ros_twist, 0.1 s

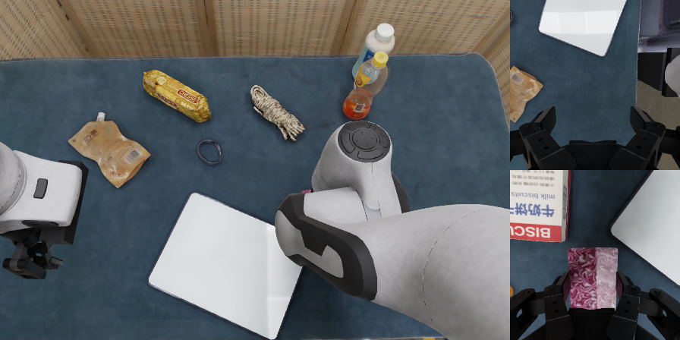R 435 -176 85, -1 0 -100, -25 97 0, 52. L 327 247 313, -3 2 -100, -100 1 3, 85. Camera 217 -29 872, 36 -1 -93, 2 -100 1

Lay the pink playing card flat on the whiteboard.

right_twist: {linear: {x: -0.078, y: 0.111, z: 0.002}, angular: {x: -0.01, y: 0.02, z: 0.18}}
right_gripper: {position: 0.012}
left_twist: {linear: {x: 0.000, y: 0.000, z: 0.000}, angular: {x: 0.00, y: 0.00, z: 0.00}}
left_gripper: {position: 0.085}
